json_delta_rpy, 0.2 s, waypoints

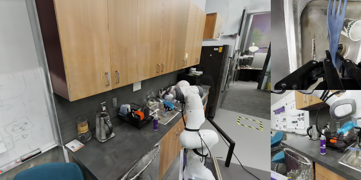R 271 -669 231, 30 -20 -93, 88 -31 35, 14. Camera 160 821 951, 31 -90 -30, -95 -33 0

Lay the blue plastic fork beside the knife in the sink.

{"arm": {"position": {"x": 14.0, "y": -20.5, "z": -30.4}, "rotation": {"roll": -0.2, "pitch": -1.1, "yaw": 0.2}, "grip": 0.00}}
